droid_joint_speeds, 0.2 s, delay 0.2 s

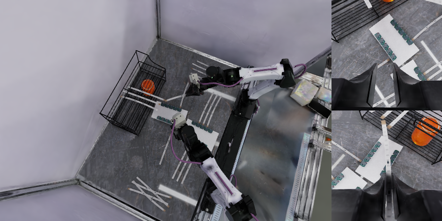R joints 23 75 56 -9 -12 -7, 355 -121 222, 72 54 -45, 60 -80 1, 8. L joints -35 80 60 -11 -1 -3, 341 71 204, 70 -48 -53, -54 -84 4, 27. Camera 305 291 1142, 12 -28 -95, -91 -42 1

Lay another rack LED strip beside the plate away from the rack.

[-0.20, -0.31, -0.41, -0.11, -0.55, -0.36, 1.00, -0.09, 0.56, 0.72, -0.29, -0.46, -0.27, 0.65]
